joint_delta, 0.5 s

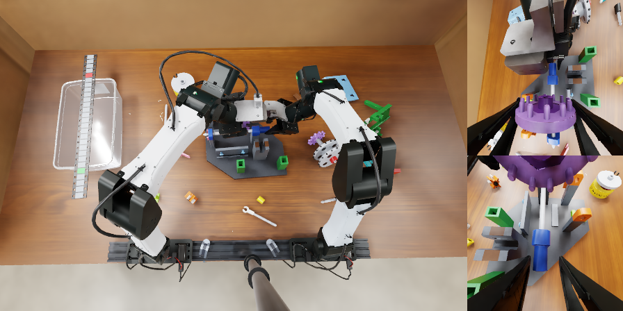R joints 6 116 89 -60 -39 -87, 376 -92 113, -4 64 -77, 100 8 2, 43. L joints -28 105 94 -53 18 57, 363 -10 192, 22 -48 -85, -97 -6 -22, 72. Camera 29 18 894, 30 0 -95, -1 -100 -1

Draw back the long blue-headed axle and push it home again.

R508497475516503518499 L500500500500500500459
